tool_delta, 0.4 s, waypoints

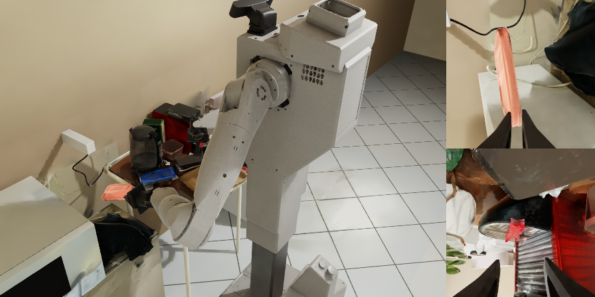R -120 1220 1860, 0 75 66, -100 0 0, 41. L -378 1161 1352, -74 41 53, 33 91 -23, 10. Base. Head -12 65. Camera 1337, 0 56 83, 100 0 0

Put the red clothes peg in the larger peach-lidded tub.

R495489563500498500501 L500500500500500500490 B500500500 E500500
